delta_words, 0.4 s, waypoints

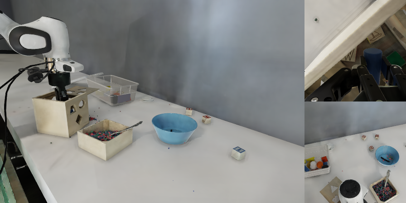R -347 293 680, -1 100 -1, -58 0 81, 29. Camera 362, 1 32 95, 100 -5 0

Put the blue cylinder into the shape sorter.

R left 2 down 14 tipaway 1 tipright 1 open 15
